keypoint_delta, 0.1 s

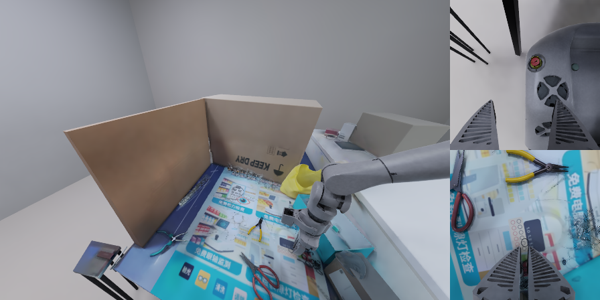R 311 638 265, 0 100 0, 51 0 86, 13. L -255 957 -16, 0 97 26, 100 -1 1, 119. Base. Camera 667, 0 49 87, 100 -1 0

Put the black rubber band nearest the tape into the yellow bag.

R495504505498501498504501505 L500500500 B500500500
